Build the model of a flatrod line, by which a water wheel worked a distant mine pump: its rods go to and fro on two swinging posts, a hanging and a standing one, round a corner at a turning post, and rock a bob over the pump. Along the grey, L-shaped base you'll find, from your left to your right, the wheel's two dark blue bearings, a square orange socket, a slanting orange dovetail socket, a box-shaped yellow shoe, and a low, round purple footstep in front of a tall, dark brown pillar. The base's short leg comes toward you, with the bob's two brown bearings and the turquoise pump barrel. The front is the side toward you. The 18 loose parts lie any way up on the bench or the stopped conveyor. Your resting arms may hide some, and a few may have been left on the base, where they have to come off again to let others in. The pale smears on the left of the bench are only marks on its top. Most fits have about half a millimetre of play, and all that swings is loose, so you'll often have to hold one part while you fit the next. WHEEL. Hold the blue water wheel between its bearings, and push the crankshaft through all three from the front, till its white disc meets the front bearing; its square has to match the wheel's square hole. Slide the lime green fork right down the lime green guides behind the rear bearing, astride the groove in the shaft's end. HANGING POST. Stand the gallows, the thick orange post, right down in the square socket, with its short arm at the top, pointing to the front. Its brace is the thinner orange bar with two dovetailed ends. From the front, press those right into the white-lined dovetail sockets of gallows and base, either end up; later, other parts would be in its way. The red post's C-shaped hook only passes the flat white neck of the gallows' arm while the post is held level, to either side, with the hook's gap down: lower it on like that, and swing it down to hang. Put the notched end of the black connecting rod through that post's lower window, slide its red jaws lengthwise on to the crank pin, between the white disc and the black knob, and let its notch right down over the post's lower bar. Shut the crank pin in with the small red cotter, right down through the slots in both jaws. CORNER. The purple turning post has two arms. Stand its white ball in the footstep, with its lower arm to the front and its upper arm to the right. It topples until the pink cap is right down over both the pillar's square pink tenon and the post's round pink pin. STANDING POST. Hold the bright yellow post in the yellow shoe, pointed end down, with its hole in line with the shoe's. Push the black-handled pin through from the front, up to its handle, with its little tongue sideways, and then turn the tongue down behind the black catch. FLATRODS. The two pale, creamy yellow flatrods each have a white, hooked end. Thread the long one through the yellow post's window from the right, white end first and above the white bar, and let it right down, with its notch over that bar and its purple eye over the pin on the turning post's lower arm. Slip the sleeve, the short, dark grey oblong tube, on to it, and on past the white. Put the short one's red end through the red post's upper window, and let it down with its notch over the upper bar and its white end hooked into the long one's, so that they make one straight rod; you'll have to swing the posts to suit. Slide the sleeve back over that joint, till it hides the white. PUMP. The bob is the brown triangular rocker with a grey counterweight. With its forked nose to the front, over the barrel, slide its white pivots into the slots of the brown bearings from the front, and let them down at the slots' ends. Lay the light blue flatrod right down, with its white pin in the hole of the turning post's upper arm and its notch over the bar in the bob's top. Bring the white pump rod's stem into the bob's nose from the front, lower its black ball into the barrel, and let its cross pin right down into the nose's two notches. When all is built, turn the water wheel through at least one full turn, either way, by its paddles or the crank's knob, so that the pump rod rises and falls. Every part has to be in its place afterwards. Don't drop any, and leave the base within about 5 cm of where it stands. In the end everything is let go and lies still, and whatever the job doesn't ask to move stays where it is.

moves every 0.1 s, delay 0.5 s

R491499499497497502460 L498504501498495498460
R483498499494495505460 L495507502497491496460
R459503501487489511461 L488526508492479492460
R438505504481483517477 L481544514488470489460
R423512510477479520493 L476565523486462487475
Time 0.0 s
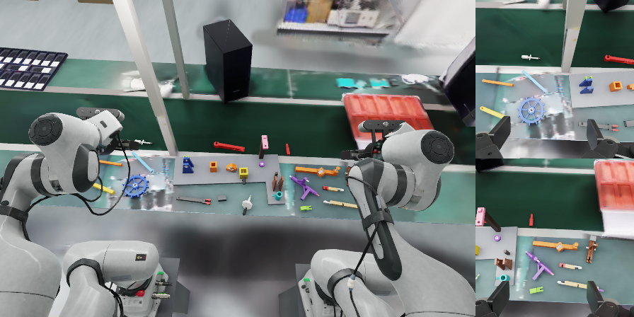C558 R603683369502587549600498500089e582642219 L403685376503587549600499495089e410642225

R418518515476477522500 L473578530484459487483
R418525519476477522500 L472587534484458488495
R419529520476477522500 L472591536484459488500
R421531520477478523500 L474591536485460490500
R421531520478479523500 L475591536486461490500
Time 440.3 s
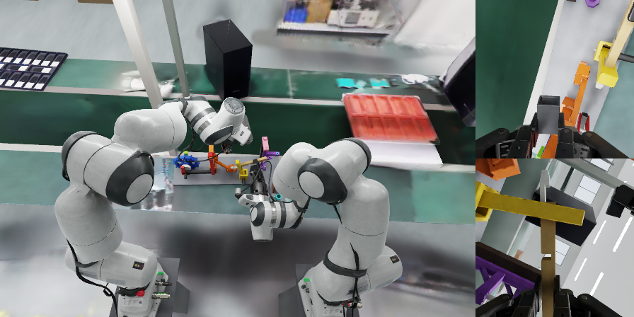C558 R523754406495500600457410498016e562639332 L486744418489597520525522406024e428625322

R489512500500501508490
R489512500500501508490
R489511500501501508490
R489511499501501508490
R489512499501501508490
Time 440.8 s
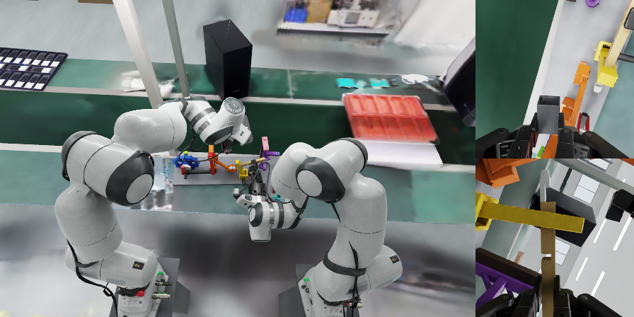C558 R522755406495500600459409498016e561641334 L486744418489597520525522406024e428625322

R489512499500501508490
R489512499500501508490
R490511500500501508490
R490511499501501508490
R490511499501501508490
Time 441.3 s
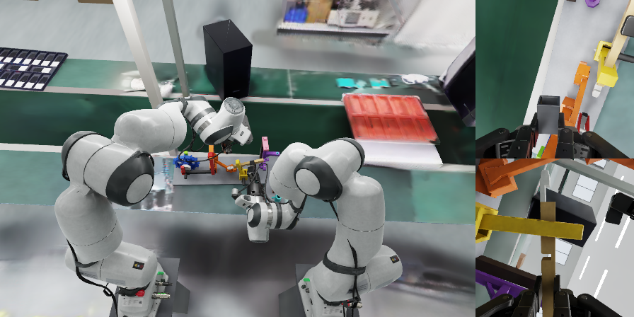C558 R520757406495500600463407498016e561642335 L486744418489597520525522406024e428625322

R490512499501501508490
R489512499500501508490
R490512499500501508490
R491512499500501508490
R493510499500501506490
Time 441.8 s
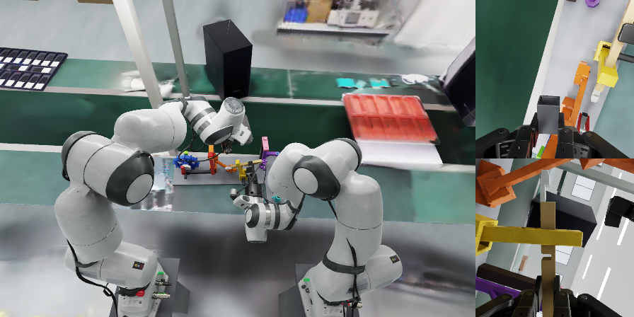C558 R518758406495500600468405499016e560644336 L486744418489597520525522406024e428625322

R494510499501501505490
R495509499501501504490
R495509499501501504490
R495509499500501504490
R495509499500501504490
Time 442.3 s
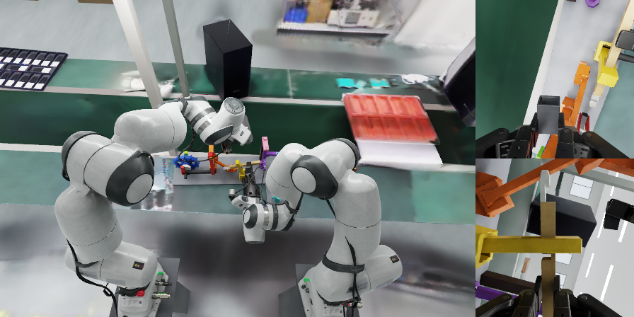C558 R516759406495500600474403499016e559646337 L486744418489597520525522406024e428625322

R497508500500501503490
R499507500
R501505501
R503503501
R503500501
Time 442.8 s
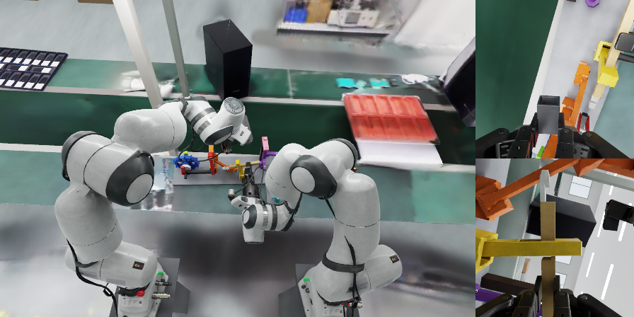C558 R516760406495500600475403498016e559647338 L486744418489597520525522406024e428625322

R502499500
R501498500
R500498499
R500498499
R500498499
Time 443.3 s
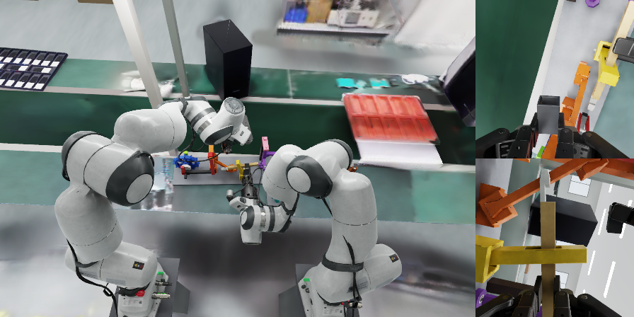C558 R515762406496499600478402499016e557649339 L486744418489597520525522406024e428625322

R500498499
R500498499
R500498499
R500498500
R500500500
R500501500
R500503500
R500504500
R500506500
R500507500
R500509500
R500510500
R500510500
R500510500
R500509500
R499508500
R499508500
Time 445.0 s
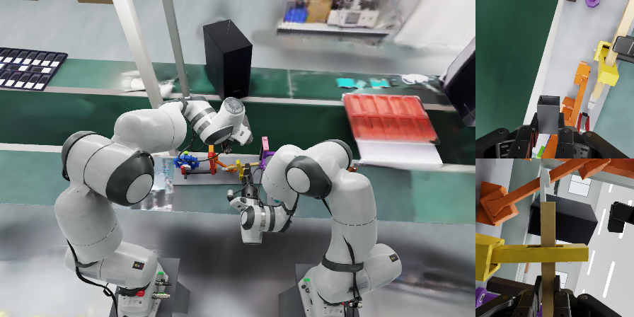C558 R515762406496499600477403498016e556649339 L486744418489597520525522406024e428625322

R499508500
R499507501
R499506501
R499504501
R498501501
R498499501
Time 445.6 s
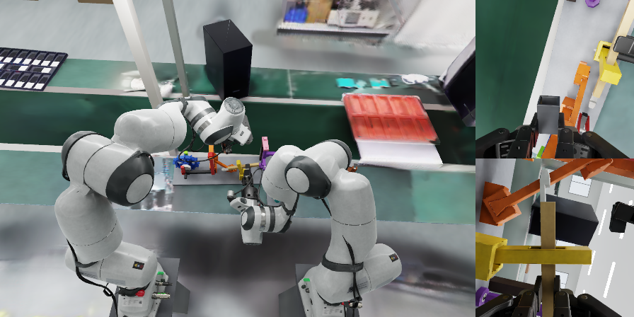C558 R515763405496500600477403499016e556650339 L486744418489597520525522406024e428625322

R498499501
R499498500
R499498500
R499498500
hold
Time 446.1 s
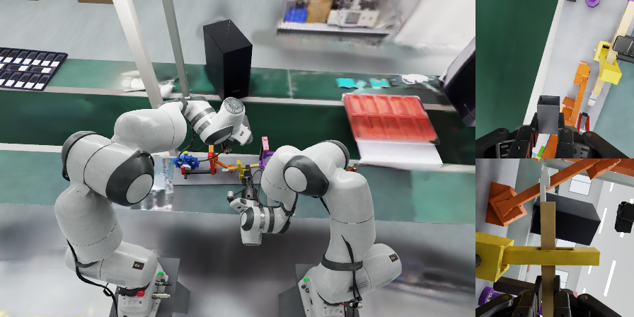C558 R515765405497500600478403499016e556652341 L486744418489597520525522406024e428625322

hold
hold
hold
R503498500
R506498500500501501490
R509498500500501502490
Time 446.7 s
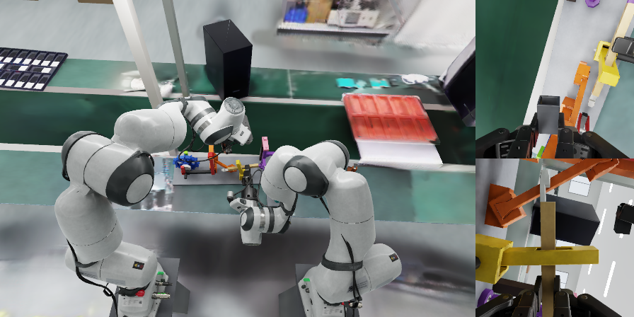C558 R515765406496499600478403498016e556652341 L486744418489597520525522406024e428625322

R512497500500500504490
R513498499500500504490
R513498499499500505490
R512498498499500505490
R511498498499500504490
R510497498
R509497498
R508497498
R507497498
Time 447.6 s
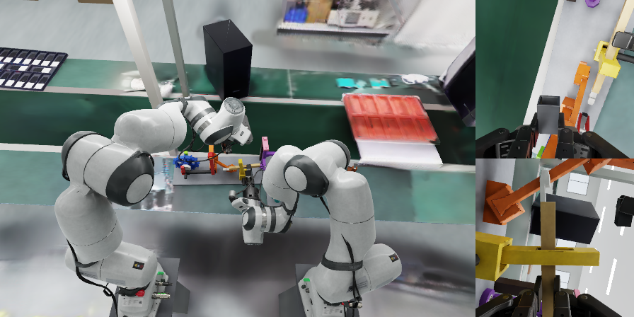C558 R517765406496499600482402498016e556652341 L486744418489597520525522406024e428625322

R507497498
R506497498
R504497498
R500497498
R497497499
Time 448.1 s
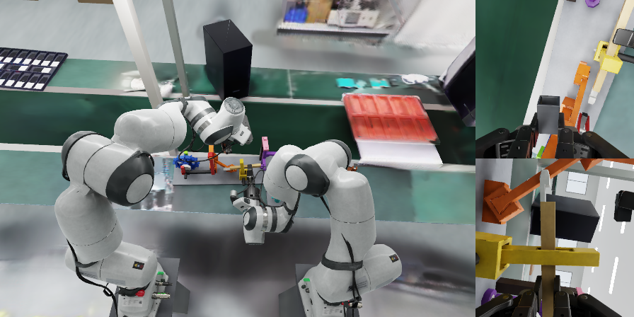C558 R518766406496499600485401498016e557652341 L486744418489597520525522406024e428625322

R496498500
R497499500
hold
hold
hold
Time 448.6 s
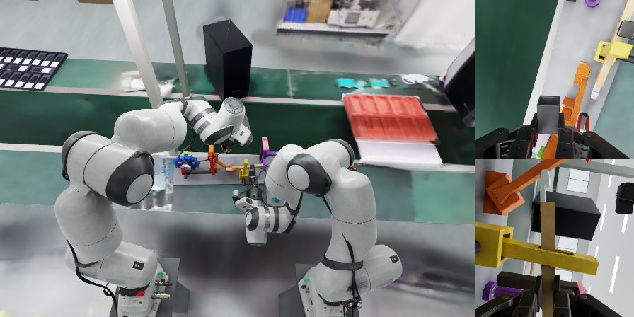C558 R520765406497500600485401499016e558651341 L486744418489597520525522406024e428625322

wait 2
R500501501500501501490
hold
R500501501500501502490
hold
R500501501500501502490
R500502501500500502490
R500502501500500503490
R500502501e495501498
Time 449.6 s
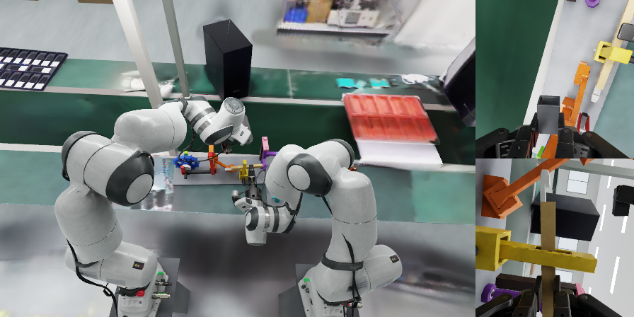C558 R519765406496500600486401499016e558651341 L486744418489597520525522406024e428625322

R499502501e494501498
R499502500500500502490
R499502501
R499502500
R499502500500500502490
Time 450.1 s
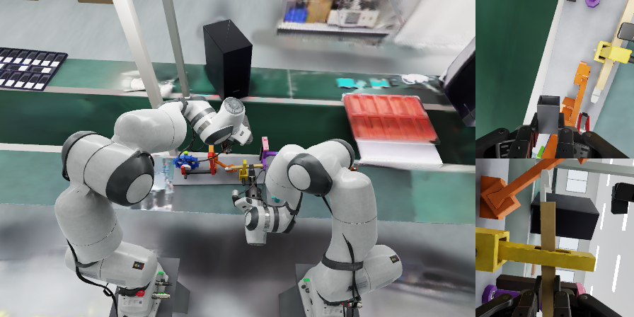C558 R519765406496500600488401499016e558651341 L486744418489597520525522406024e428625322

R499502500
hold
R501502500500501502490
R502502500
R502502500500501503490
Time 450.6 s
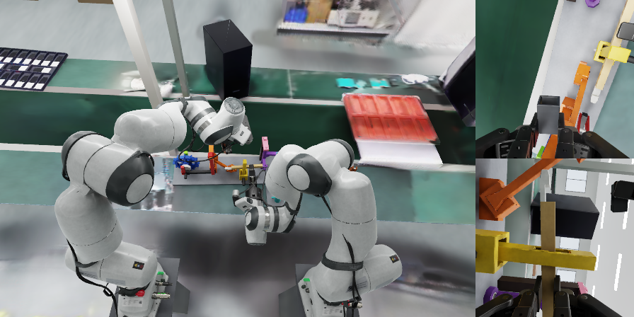C558 R519765406496500600491400499016e558651341 L486744418489597520525522406024e428625322

R502503500
R501503500500501503490e495502500
R501504499500501503490e495503500
R500504499500501503490
R500505499500500503490
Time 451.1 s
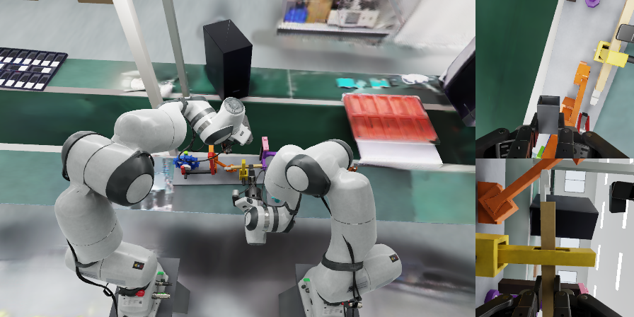C558 R519765406496500600493400499016e557651341 L486744418489597520525522406024e428625322

R500505500500500503490
R501506500500500504490
R501506500
R500505500
R499504500
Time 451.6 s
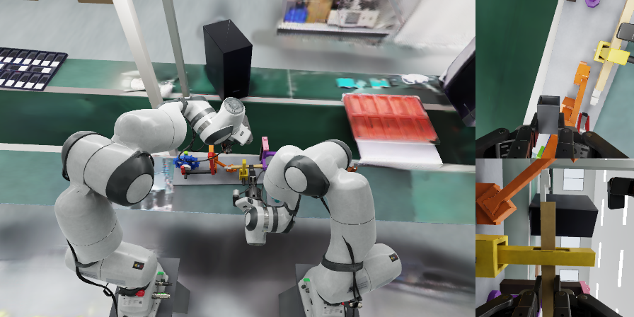C558 R519765406496499600497400499016e556651340 L486744418489597520525522406024e428625322

R499504500
R499503500
hold
hold
hold
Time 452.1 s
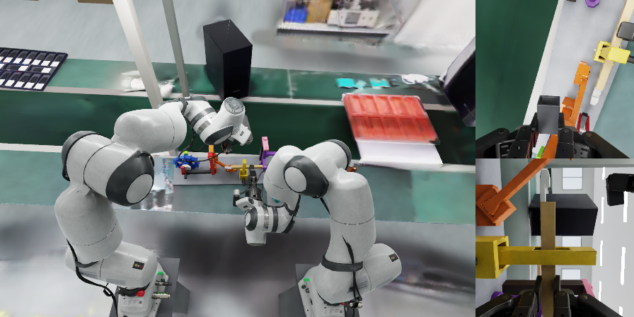C558 R520766406496500600500400500016e556651340 L486744418489597520525522406024e428625322

hold
hold
hold
hold
hold
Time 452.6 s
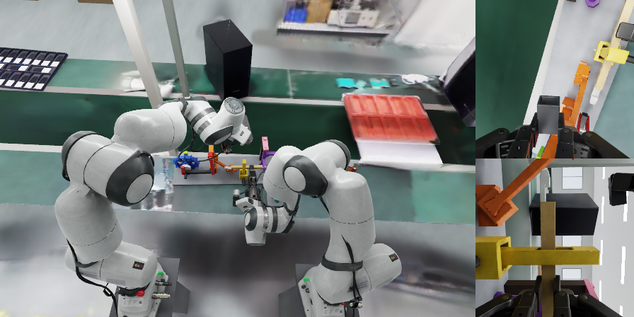C558 R519767406497500600501400500016e556652341 L486744418489597520525522406024e428625322

hold
hold
hold
R504500500
R506500500499500499490
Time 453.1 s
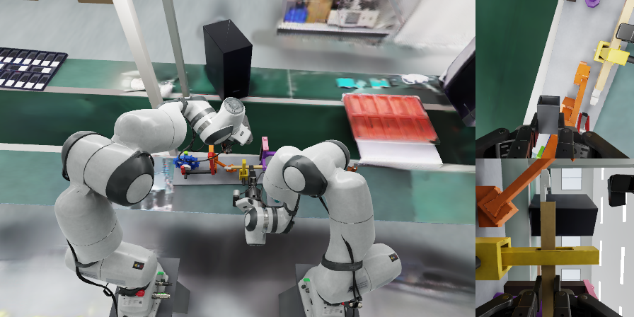C558 R519767406496499600501400499016e556653341 L486744418489597520525522406024e428625322

R509501500
R511501500499499498490
R512501500
R514501500
R511501500e498494495
R508501500e497494494
R504500499
R502500499
R502500499
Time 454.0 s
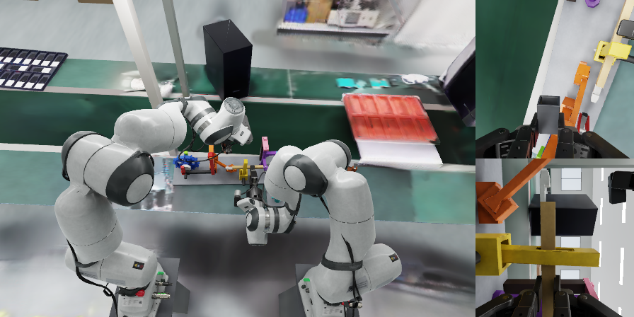C558 R521767406496499600500400499016e557653342 L486744418489597520525522406024e428625322

R501500499
R501500499
R501500499
R501500499
hold
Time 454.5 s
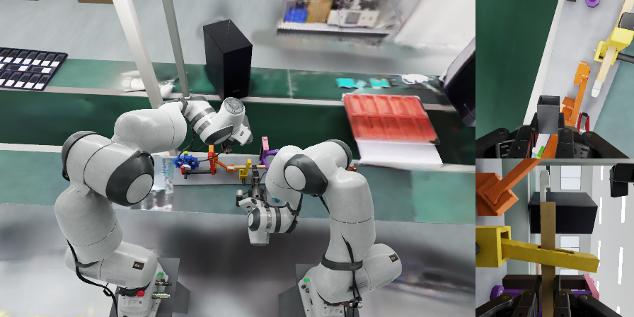C558 R523767406496498600499400498016e557653342 L486744418489597520525522406024e428625322

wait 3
R501500499498499499522
R501500499498499499522
R500500499498499500522
R500496499500499500513
R499492499
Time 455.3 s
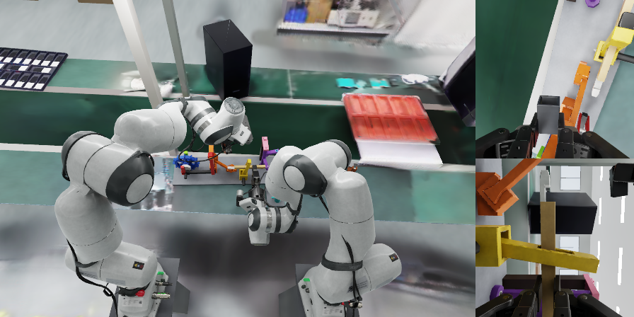C558 R523767406496498600499400498016e556653341 L486744418489597520525522406024e428625322

R499492499
R499494499
R500495499
R500497499
hold
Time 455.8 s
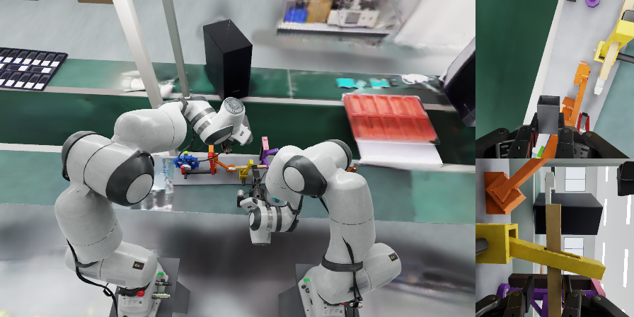C558 R523769406495501600499400501038e556652341 L486744418489597520525522406024e428625322

hold
hold
hold
hold
hold
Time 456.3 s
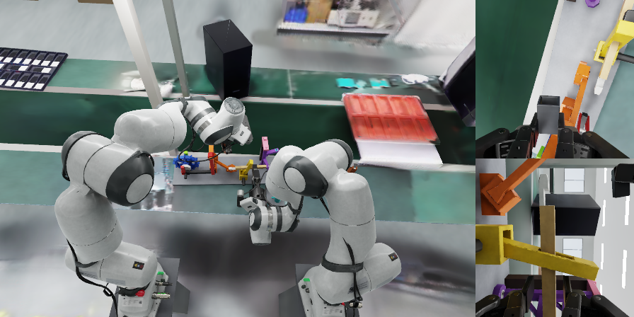C558 R523767406494501600499400500038e556651340 L486744418489597520525522406024e428625322

hold
hold
hold
hold
hold
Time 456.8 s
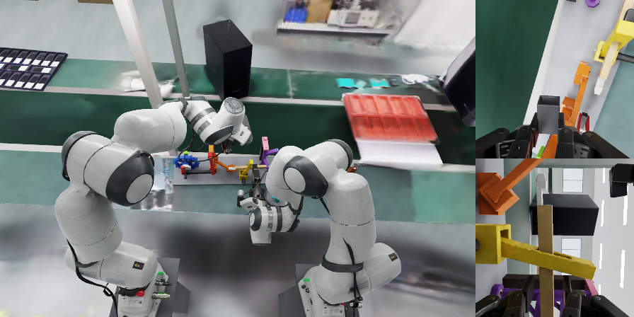C558 R523767406494500600499400499038e556651340 L486744418489597520525522406024e428625322

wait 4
R501502496
R501502493
R501502486
R501502481
R502498472
R504494465
R512484464499506497500
R519475466498508494500
R537465467495516484500e505454460
R554455467492523476500e512440446
R563451469487528470500
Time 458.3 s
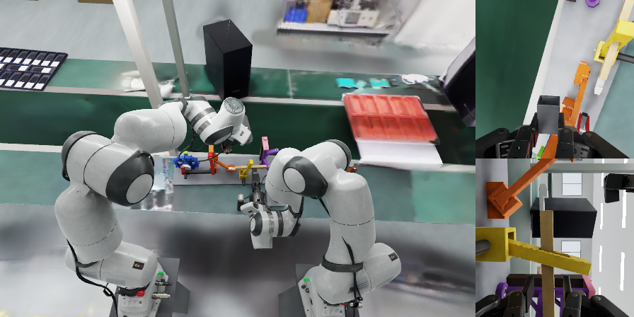C558 R522767400492499600499400499038e555650339 L486744418489597520525522406024e428625322

R565452471483529469500
R565457477478530470500
R566462481475531472500
R565469484471531476500
R562474485469531479500
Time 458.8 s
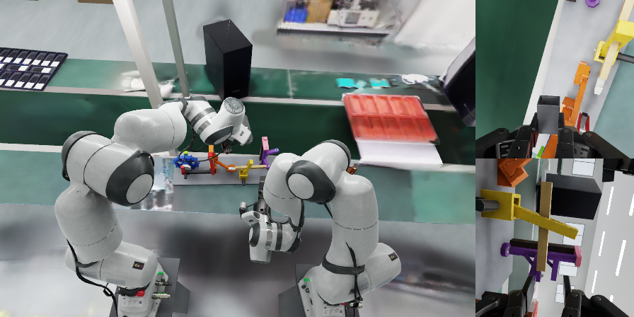C558 R534761386511504599485401505038e555644333 L486744418489597520525522406024e428625322

R558479487466530484500
R554483489464530488500
R549487492462530494500
R547490495461530499500
R545494499460529506500
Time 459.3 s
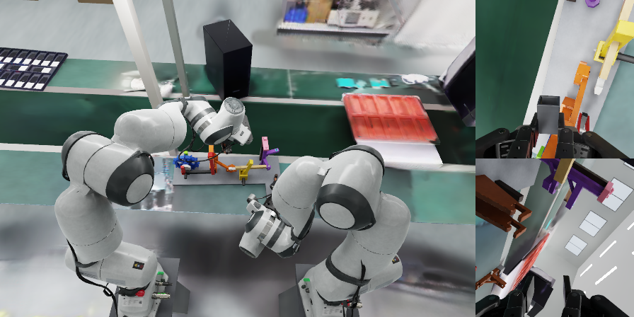C558 R556749378549514586459417538038e563626314 L486744418489597520525522406024e428625322

R543497501460529511500
R541501504462527519500
R538503507463526524500
R537508511467523532500 L503498495500498504490
R535510515471521537500 L506496489499496509490
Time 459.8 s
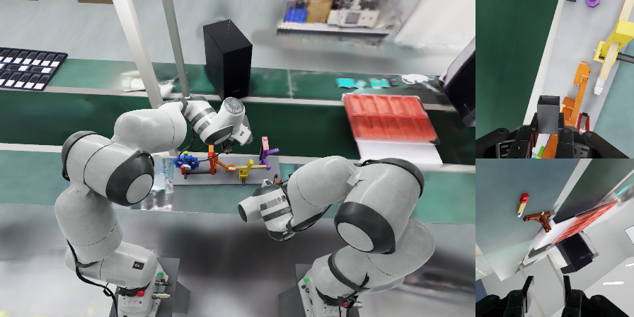C558 R583742373585531543472457586038e572619301 L486744418489597520525522406024e428625322

R534515520479518543500 L510494477501491520490
R532519524485516546500 L515493469503488528490
R529528531496512549500 L517497467511488533490
R527536536504510550500 L517503468517489535490
R522550543516506546500 L511510473525493532490
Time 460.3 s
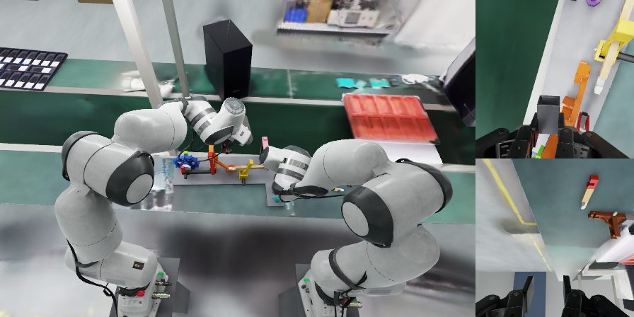C558 R604743371582556489511504599038e580618302 L486744417487597520525523406024e429625322

R518559548525504542500 L506515478529496529490
R505567548530502531500 L500518483534501524490
R496570544531501521500 L496517485537505520490
R488556536524500512500 L493517487539510514490
R486540529518500507500 L489517486539514510490
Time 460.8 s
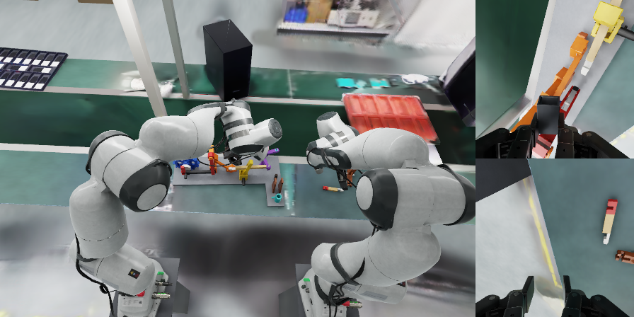C558 R619750373541583464521530593038e589618304 L488741406453585524527540412024e438628322

R491518525512499504500 L486517489538518505490
R498502523509500502500 L484517491537521501490
R502493522507500501500 L483519496535524497490
R503490521507500501500 L482520499532526495490
R503490520506500501500 L481522504525523494490
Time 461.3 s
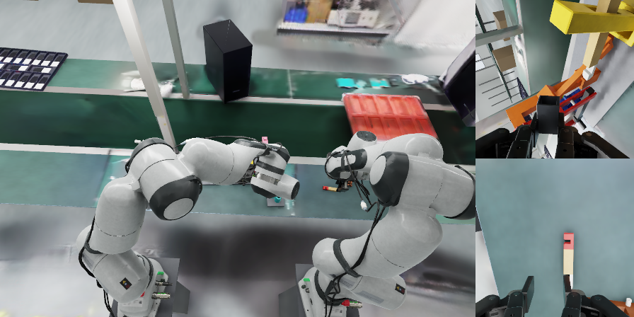C558 R621777384503600491517508598038e601623313 L491749397433543560505584446024e456638322

R503490520506500501500 L480522508520519495490
R503491516505499500500 L481522516512512498490
R503493511503499500500 L483521522507506500490
R502495505 L490516524503502501490
R501497502 L496511523
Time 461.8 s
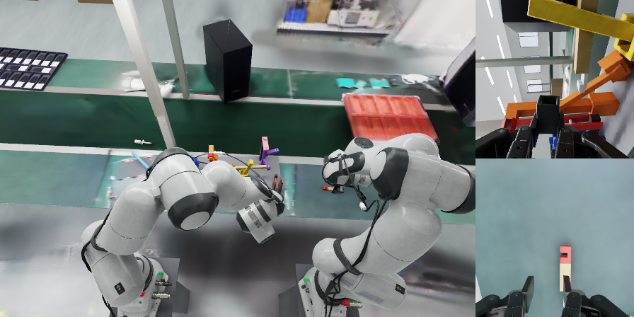C558 R619782386501600495517504598038e604626317 L488758396457508590500600491024e466645320

R501498499 L499506517
R500499498 L498503511
R500499498 L496502506
R500499498 L495501504
R500500498 L495501504
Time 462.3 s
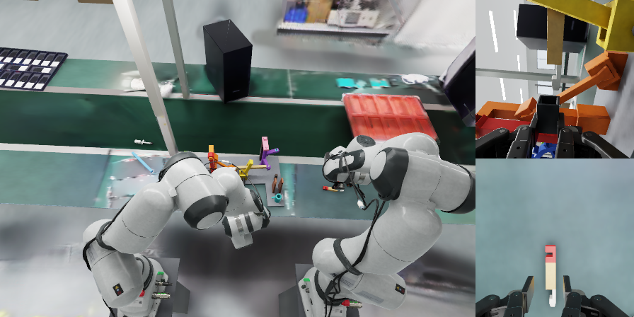C558 R620780390500600500517500599038e604626317 L483767401471498596504600504024e471654323

R500500497 L495501504
R500500497 L496501504
R499500497 L497501503
R499500497 L499500501
R499500498
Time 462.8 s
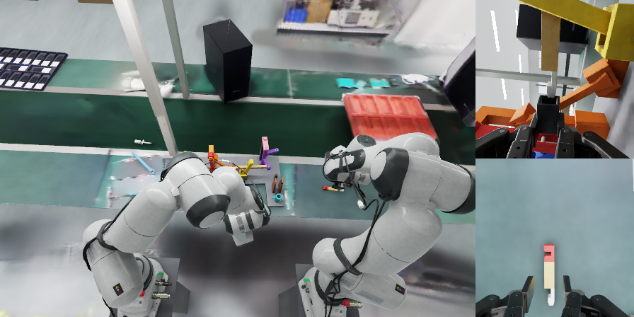C558 R620780391500600501517499599038e604626317 L484768404470497595505600505024e472656324

R500500498
hold
hold
hold
hold
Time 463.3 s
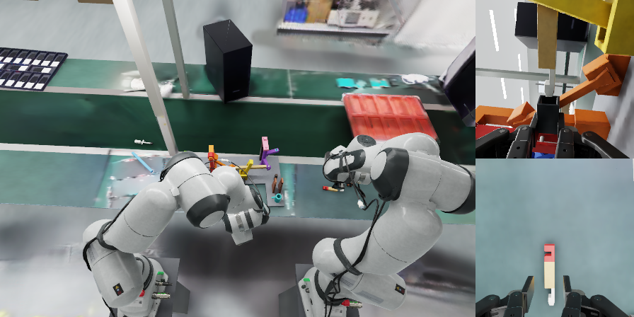C558 R620780391500600500516500599038e604626317 L483768405470497595504600504024e472656324

hold
R500508500 L502500500
R500516500 L503500500499499499490
R500529501 L505500500
R501541503 L505499500
R502545506 L505499499
R501545507 L505499498
R500535509 L506499498
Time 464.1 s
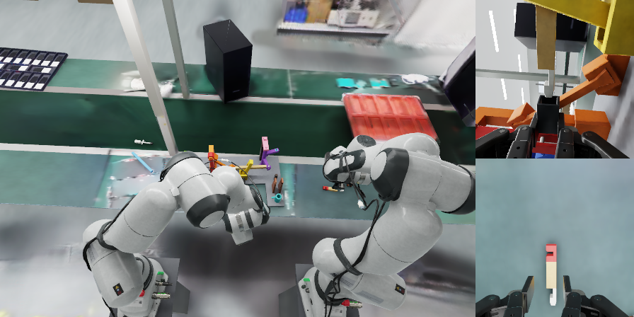C558 R620780390500600500516500599038e604626317 L483768405470497595503600504024e472656324

R501524512 L506500497
R502515513 L506500497
R502511513 L506500497
R502510512 L507500497
R501511510 L507500497
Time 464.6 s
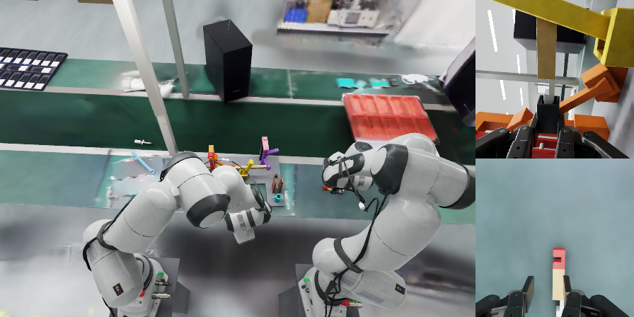C558 R619789387499600499515501599038e607629322 L485768406470498595504600503024e472656324

R500510506 L507500497
R501507503 L507500497
R501503501500501501462 L506500497
R501499500500500500462 L505500497
R501497500501500500463 L503501497
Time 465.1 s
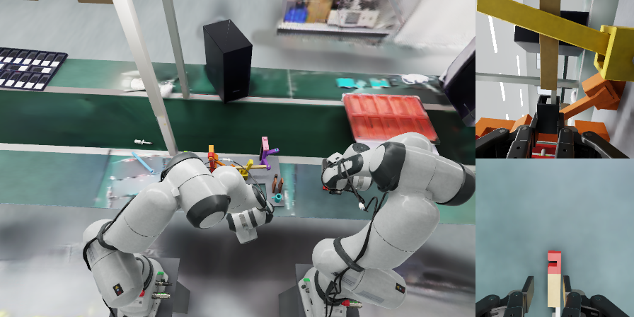C558 R620792389500600500516500599038e608631325 L488768406470498596504600503024e472656324

R500498497500500500479 L502501496
R499498497500500500483 L501501496
R500498497500500501483 L501501496
R500498497500500501483 L500501496
R499498497 L500501496
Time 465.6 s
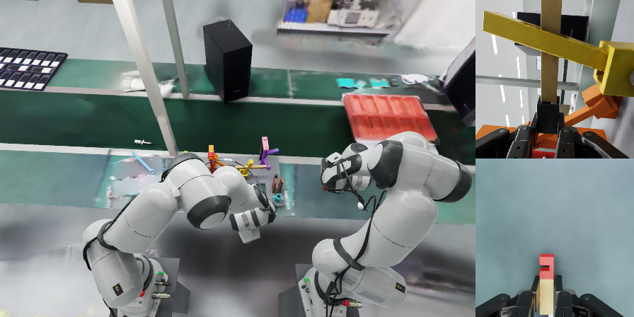C558 R620794391500600500516500599019e609634327 L492767406471498596504600503024e472656324

R499498497 L500501496500497500490
R498498497 L500501496500497500490
R498498497 L500500496500497500490
R498498497 L500500496500497500490
R498498497 L499500496500497499490
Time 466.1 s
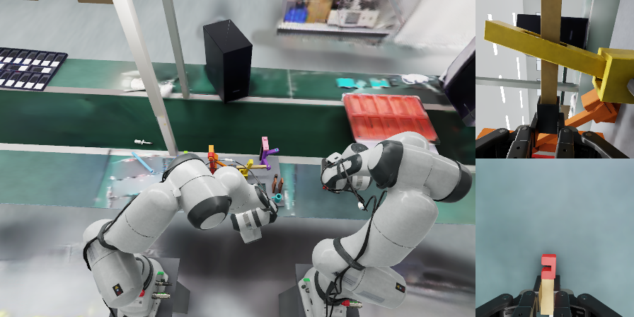C558 R620794391500600500517500599016e609634327 L493767406471498596504600503024e473657324

R498499497 L498501495500497499490
R499498497 L497501495500497499490
R499498498 L497501495500497500490
R500498498 L497501495500497500490
R500498499 L497500496
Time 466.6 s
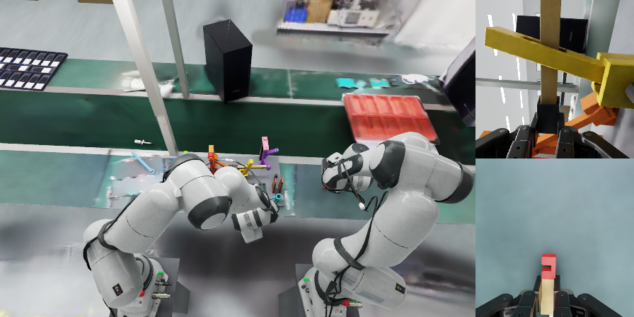C558 R620794391499600500517500598016e609634327 L494767406471498596503600503024e473657324

R501498500 L498500498
R501498501 L498499499
R502498501 L498499499
R502498502
R501498502
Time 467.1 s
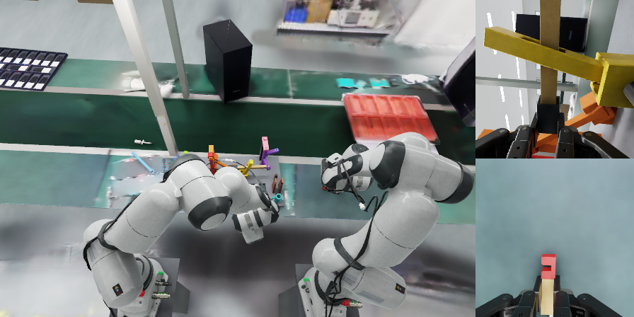C558 R619794390499600500516500599016e609634327 L494767406470499595504600502024e473657323

R501499501
hold
hold
hold
L504499500
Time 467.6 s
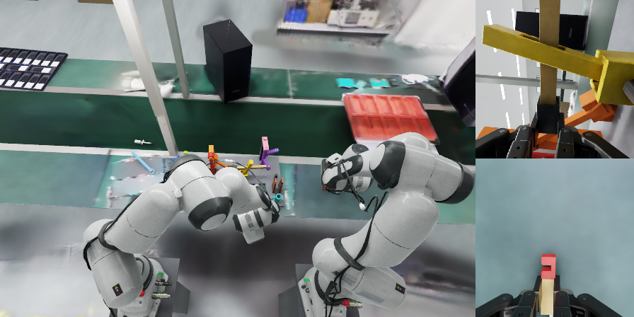C558 R620794390499600500516500599016e609633327 L494768405469499595504600503024e473658323

L507499500
L511499500
L512499500500499500490
L514500501
L515500500
L515500500501499500490
L514500500
L514500500
